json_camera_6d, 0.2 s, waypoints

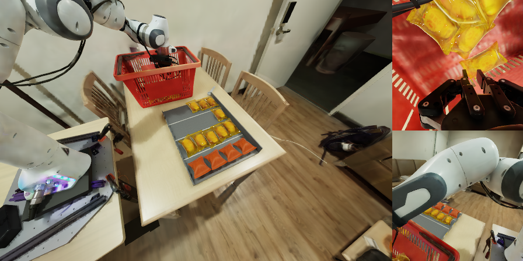R -235 -406 903, -12 58 80, -99 -15 -4, 24. Camera 575, -1 -61 -80
{"arm": {"position": [-0.235, -0.406, 0.903], "rotation": [-0.095, 0.799, -0.594, -0.988, -0.149, -0.043], "gripper": 0.024}}

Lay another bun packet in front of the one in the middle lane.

{"arm": {"position": [-0.220, -0.402, 0.954], "rotation": [-0.095, 0.791, -0.605, -0.990, -0.138, -0.025], "gripper": 0.002}}
